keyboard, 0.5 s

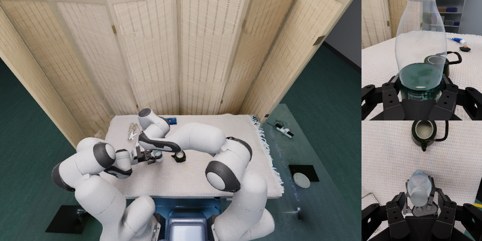R -198 886 493, 1 100 -1, 16 -1 -99, 56. L -205 1033 497, 91 26 33, 34 0 -94, 59. Camera 1138, -2 79 62, 100 3 0

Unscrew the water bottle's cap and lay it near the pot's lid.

R> f8 L> x39
